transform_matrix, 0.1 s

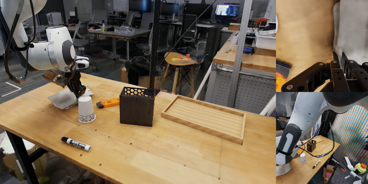R 624 244 23, 17 -2 -98, 15 99 1, 10. Camera 64 -370 466, 79 41 -46, 47 -88 2
matrix: -0.973 0.151 0.174 0.624 0.151 0.988 -0.016 0.244 -0.174 0.011 -0.985 0.023; gripper: 0.010

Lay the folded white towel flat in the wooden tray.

matrix: -0.975 0.145 0.168 0.621 0.144 0.989 -0.020 0.257 -0.169 0.005 -0.986 0.076; gripper: 0.000
